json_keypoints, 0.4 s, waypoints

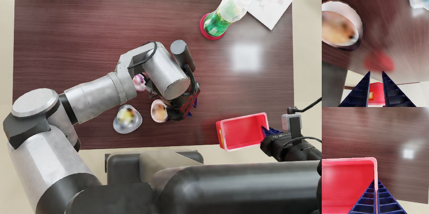R 123 -255 72, 52 9 -85, 16 -99 0, 5. L 182 -37 38, -26 -44 -86, 86 -52 1, 27. Camera 143 212 865, 6 -18 -98, -2 -98 18
{"right": {"points": [61.4, -265.0, 174.2, 121.4, -242.5, 72.0, 125.3, -266.8, 71.8]}, "left": {"points": [212.4, 16.3, 140.5, 201.6, -49.2, 37.8, 161.7, -25.1, 37.3]}}

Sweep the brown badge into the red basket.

{"right": {"points": [55.8, -270.8, 173.3, 115.7, -251.2, 70.6, 118.6, -271.0, 70.5]}, "left": {"points": [208.7, 16.1, 131.9, 198.9, -50.6, 29.9, 158.3, -27.3, 29.3]}}
